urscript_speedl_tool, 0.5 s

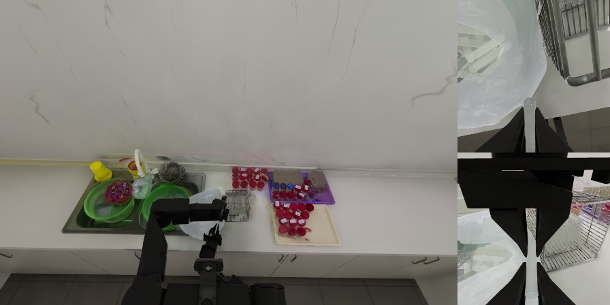R -28 1110 461, 26 13 96, 96 -1 -27, 10. L -17 1110 501, 0 100 -1, 96 -1 -27, 10. Camera 1234, 3 73 69, 100 -3 0

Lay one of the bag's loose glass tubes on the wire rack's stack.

speedl(in_tool([0.001, -0.001, 0.001, 0.00, -0.01, 0.00]), a=5) # right
rq_move(239) # right
speedl(in_tool([0.003, -0.005, -0.008, -0.01, 0.00, 0.00]), a=5) # left
rq_move(185) # left
